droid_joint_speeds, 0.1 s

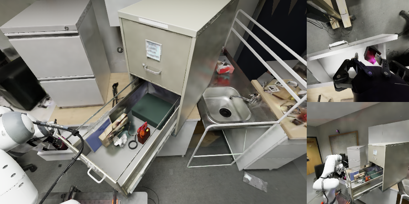R joints 33 37 2 -118 -14 156 61, 480 338 28, 6 -4 -100, 23 97 -3, 71. Camera 8 -340 1006, 66 1 -75, 0 -100 0

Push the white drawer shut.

[-0.14, -0.10, 0.16, -0.34, -0.08, 0.17, -0.41, 0.20]
